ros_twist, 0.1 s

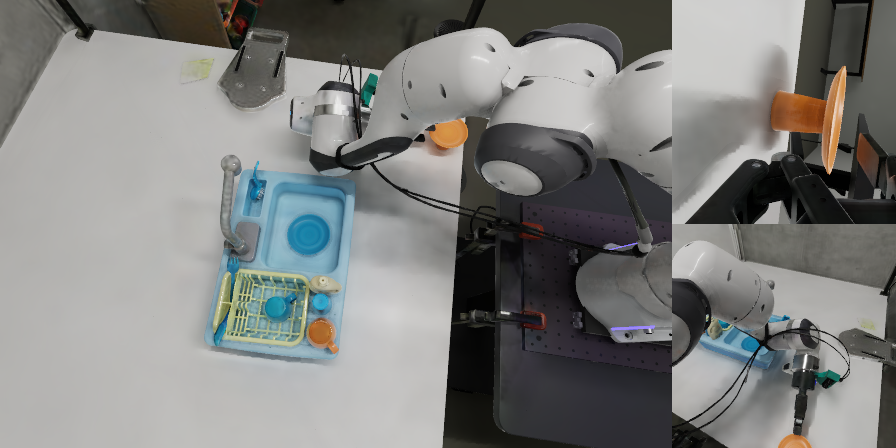R 366 -352 64, -92 -22 -33, -31 -10 95, 46. Camera 513 174 829, 5 -31 -95, -99 -15 0

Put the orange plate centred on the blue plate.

twist: {linear: {x: -0.029, y: -0.006, z: -0.010}, angular: {x: 0.00, y: 0.00, z: 0.00}}
gripper: {position: 0.046}
